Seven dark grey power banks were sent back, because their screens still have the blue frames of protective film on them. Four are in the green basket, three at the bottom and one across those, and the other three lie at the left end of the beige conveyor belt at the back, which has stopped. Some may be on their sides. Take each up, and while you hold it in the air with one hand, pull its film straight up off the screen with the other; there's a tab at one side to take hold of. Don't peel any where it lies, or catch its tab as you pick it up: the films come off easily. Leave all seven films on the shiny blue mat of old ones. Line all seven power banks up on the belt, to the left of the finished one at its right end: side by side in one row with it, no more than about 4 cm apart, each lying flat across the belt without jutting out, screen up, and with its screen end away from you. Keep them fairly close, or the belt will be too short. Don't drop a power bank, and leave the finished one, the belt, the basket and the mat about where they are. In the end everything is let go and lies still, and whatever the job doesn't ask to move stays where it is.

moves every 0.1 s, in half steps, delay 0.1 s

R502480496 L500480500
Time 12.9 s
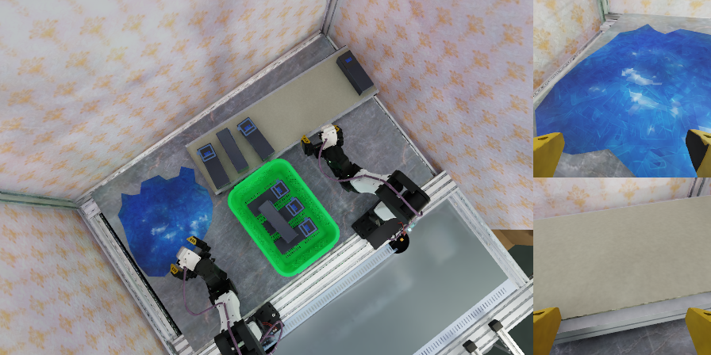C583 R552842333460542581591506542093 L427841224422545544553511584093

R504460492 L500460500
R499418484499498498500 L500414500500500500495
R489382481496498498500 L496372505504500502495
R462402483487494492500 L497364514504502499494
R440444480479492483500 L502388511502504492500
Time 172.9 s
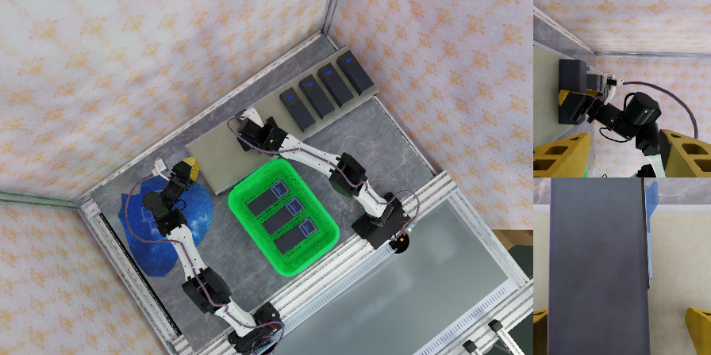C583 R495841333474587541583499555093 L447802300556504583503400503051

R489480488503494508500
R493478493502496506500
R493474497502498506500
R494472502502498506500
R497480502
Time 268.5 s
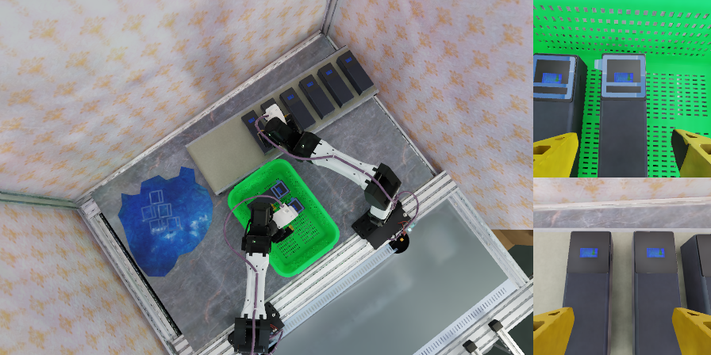C583 R511821332464578551582501557073 L520834255546583532560498420071

L507516507
L509516506
L508518502
L510522500
L509524499
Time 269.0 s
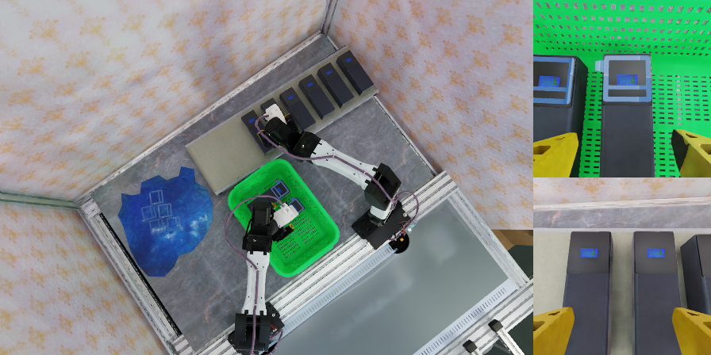C583 R511821332464578551582501557073 L520837256546582533560499420071

L508518502
L508512502
L507506500
L506506498
L506506498
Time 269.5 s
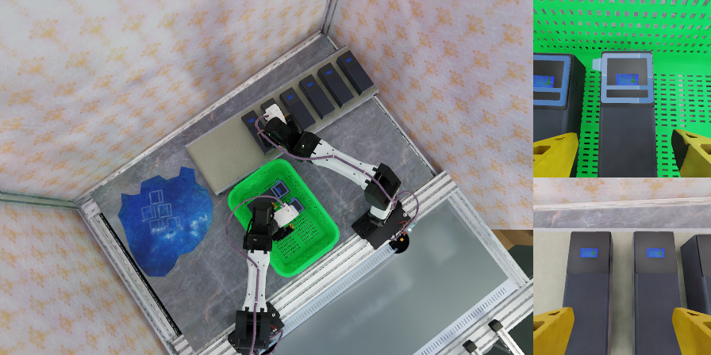C583 R511821332464578551582501557073 L521839256546582534560500420071

L506506498
L506504498
hold
hold
hold
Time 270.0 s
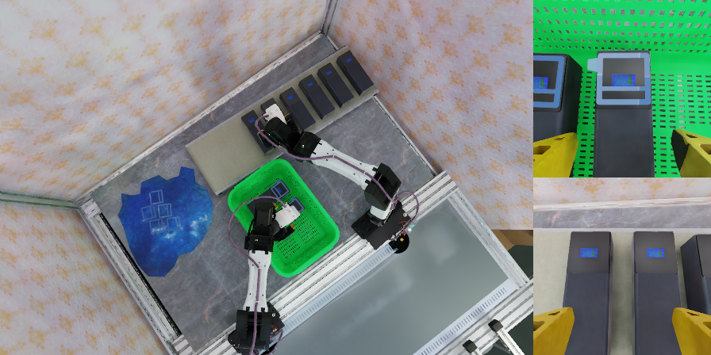C583 R511821332464578551582501557073 L522840256545583534560500420071

hold
hold
hold
L502506496
L505516494
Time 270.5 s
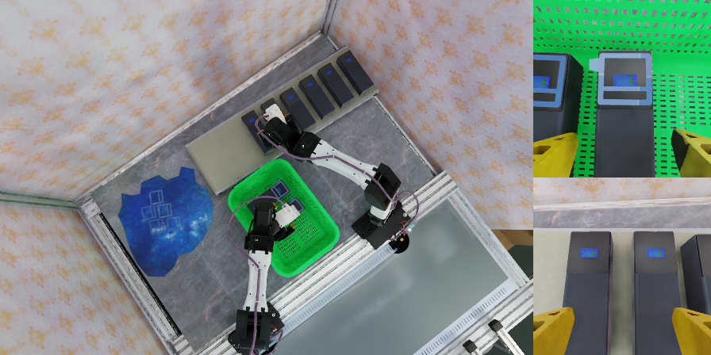C583 R511821332464578551582501557073 L522840256545583534560500420071

L507524496
L507524500
L504516507
L503518508
L502518506
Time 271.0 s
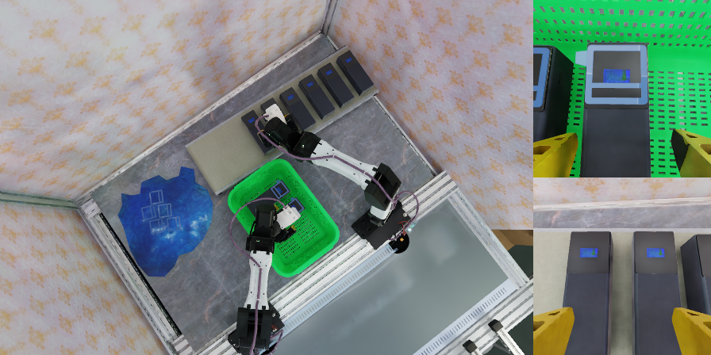C583 R511821332464578551582501557073 L523844255545583534560500420071

L503520505
L502518503
L502518503500500500493
L501518504500500500493
L501514504
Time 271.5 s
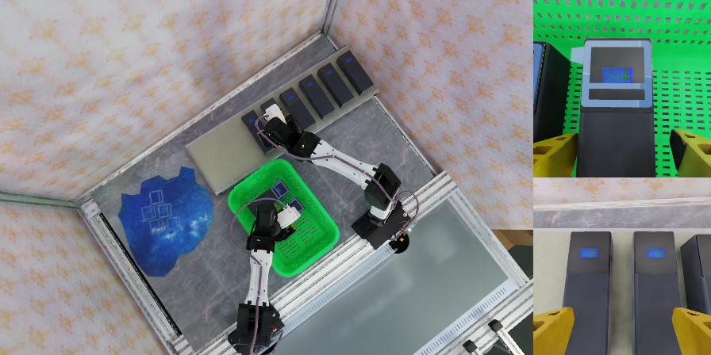C583 R511821332464578551582501557073 L523847255545582534560500420067

L501510502
L501506502
L501506502
L500504500
L500506500
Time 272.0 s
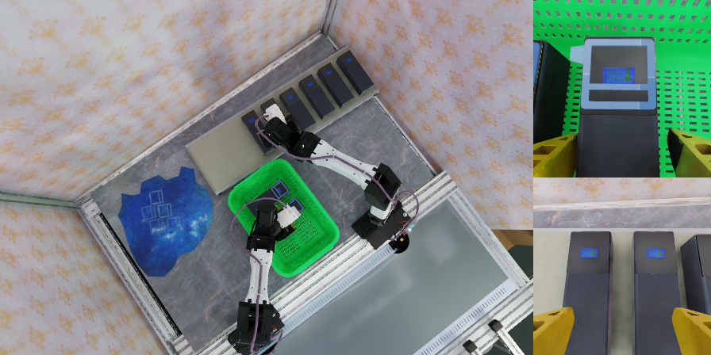C583 R511821332464578551582501557073 L523848256545582534560500420065

L502504499
L502504499
hold
hold
hold
L497500502500500500460
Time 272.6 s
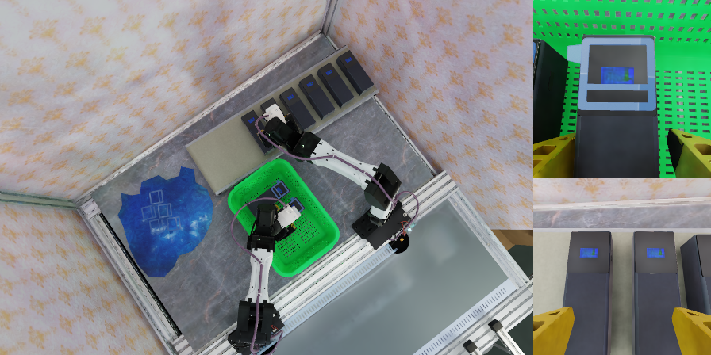C583 R511821332464578551582501557073 L523848256545582534560500420065

L495500506500500500460
L501488497498502497460
L502476499498502497460
L502462499498502497460
L502448499
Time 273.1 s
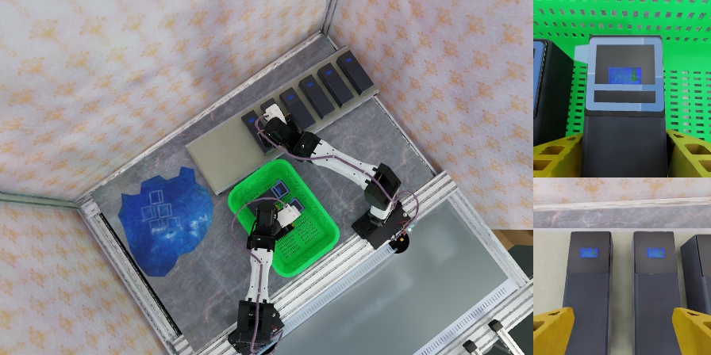C583 R511821332464578551582501557073 L523848257544583535561502421055

L503432501
L504420502
L505416504
L508414509507504496490
L509416513511504495490
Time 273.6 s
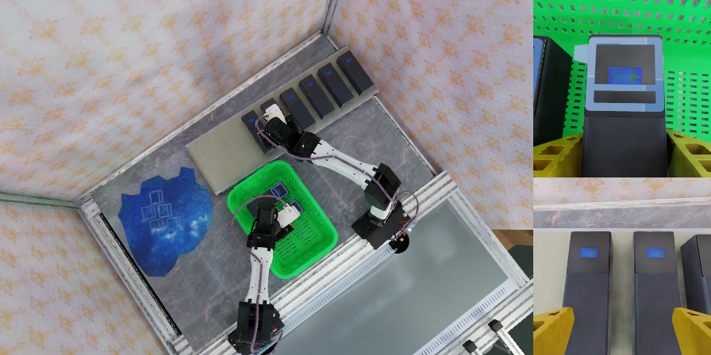C583 R511821332464578551582501557073 L522847254542586530561498421055

L511418517514504493490
L511420519516504492490
L511420519516504492490
L512420521516504492490
L512420521516504492490
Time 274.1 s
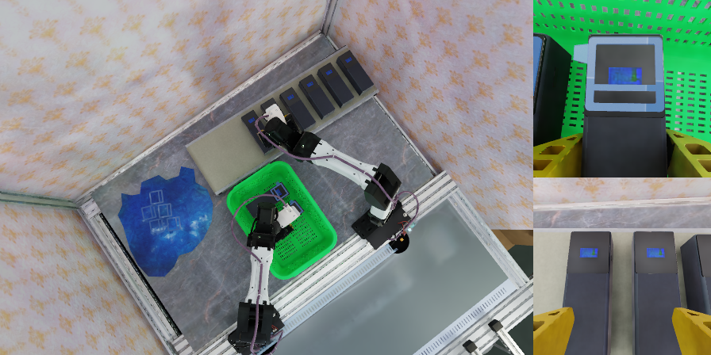C583 R511821332464578551582501557073 L521847254541587528561496421055

L513422523519504492490
L514426527522504490490
L512428533527504489490
L515432536527504489490
L514444534525504490490
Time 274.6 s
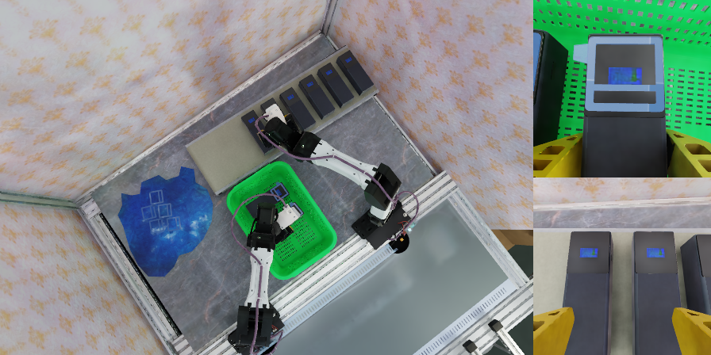C583 R511821332464578551582501557073 L521843252541588526561495421055

L514466527519504492490
L508488519511502495490
L503502512506502498490
L501506509
L501506509
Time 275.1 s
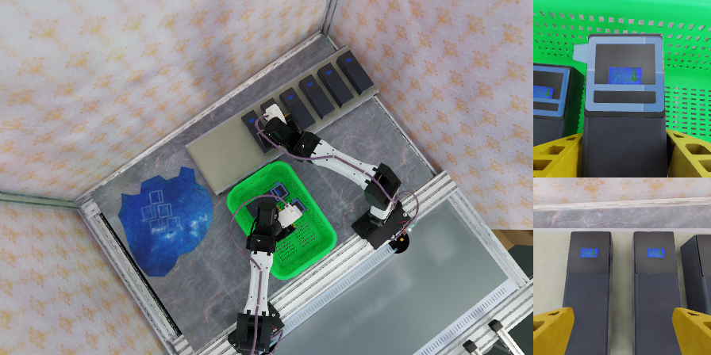C583 R511821332464578551582501557073 L523837255545584532560499420055

L502508506
L499508503
L500510500
L499512498
L499512496
